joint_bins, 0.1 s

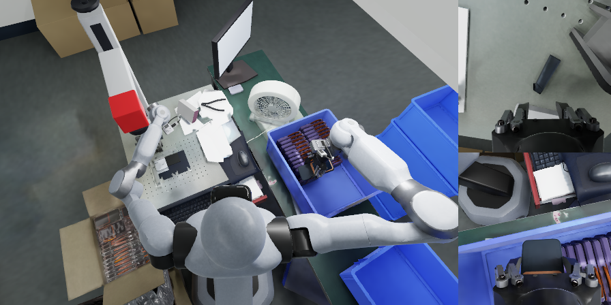R joints -59 -30 23 114 39 -5 -75, 308 -359 201, -3 18 -98, 99 14 -1, 69. L joints 2 -55 20 -63 65 -30 74, 704 390 41, 39 32 -86, -64 77 0, 45. Camera -107 8 1214, 46 -2 -89, -6 -100 -1

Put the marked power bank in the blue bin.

134 128 110 123 133 143 134 82 128 128 129 128 128 128 128 126
